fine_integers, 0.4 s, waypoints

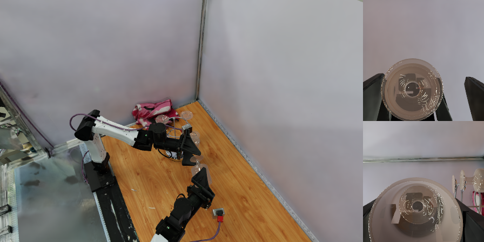R 364 -110 347, 93 37 0, -1 5 -100, 67. L 382 -36 364, 74 -67 2, -1 2 100, 81. Camera 88 -442 1174, 31 57 -76, 88 -47 0
36368,-11013,34654,-13345,9540,-8919,6741,38174,-3590,36417,14494,6503,6526,8098

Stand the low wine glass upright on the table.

37797,-15544,31396,-15873,8770,-10184,2689,38880,366,35390,16575,4799,7650,8118
